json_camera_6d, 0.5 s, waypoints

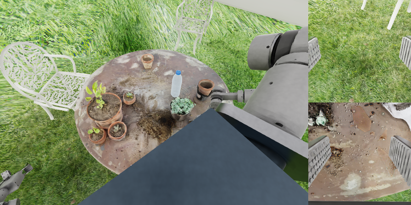R 265 181 910, -2 55 84, 96 -23 17, 64. L -737 368 802, -46 -9 88, 79 -48 37, 81. Base. Head -36 54. Camera 921, 1 -57 -82
{"right": {"position": [0.265, 0.181, 0.910], "rotation": [-0.287, -0.805, 0.519, 0.958, -0.231, 0.171], "gripper": 0.064}, "left": {"position": [-0.737, 0.368, 0.802], "rotation": [-0.394, -0.871, -0.293, 0.794, -0.483, 0.369], "gripper": 0.081}, "base": [0.000, 0.000, 0.000], "head": [-0.622, 0.950]}

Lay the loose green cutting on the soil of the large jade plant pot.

{"right": {"position": [0.207, 0.178, 0.911], "rotation": [-0.774, -0.550, 0.315, 0.633, -0.651, 0.418], "gripper": 0.066}, "left": {"position": [-0.737, 0.368, 0.802], "rotation": [-0.394, -0.871, -0.293, 0.794, -0.483, 0.369], "gripper": 0.081}, "base": [0.000, 0.000, 0.000], "head": [-0.619, 0.948]}
